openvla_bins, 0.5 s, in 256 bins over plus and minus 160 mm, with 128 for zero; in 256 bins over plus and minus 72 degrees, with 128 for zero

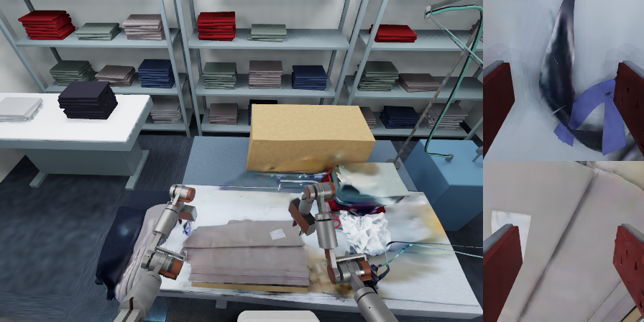R 277 332 1242, 0 69 73, 45 65 -62, 47. L -314 346 1421, 2 69 73, 97 15 -16, 50. Camera 1291, -1 -69 -72

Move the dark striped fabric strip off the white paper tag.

128 128 128 128 128 128 143 128 125 122 128 128 128 152
